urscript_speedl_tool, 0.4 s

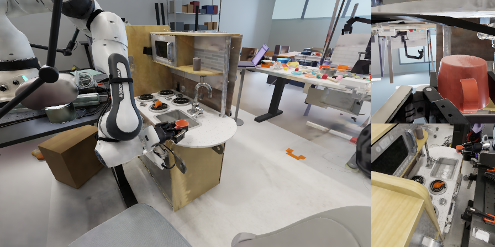R -17 378 636, 73 8 68, -69 -1 73, 56. Camera 447, 0 49 87, 100 0 0

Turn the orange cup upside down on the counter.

speedl(in_tool([-0.002, 0.000, 0.001, 0.00, 0.00, 0.00]), a=5)
rq_move(211)
